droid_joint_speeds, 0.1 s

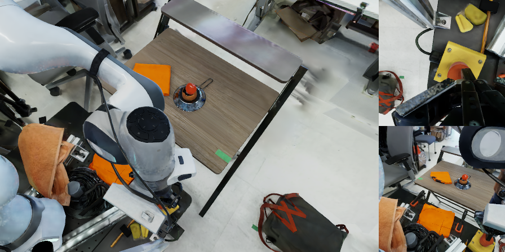R joints 69 63 -87 -157 70 120 -89, 263 -214 165, -17 -8 -98, -18 98 -5, 0. Camera 224 -349 850, 35 29 -89, 65 -76 1

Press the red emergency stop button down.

[-0.04, 0.00, 0.10, 0.01, 0.08, 0.04, -0.01, 1.00]
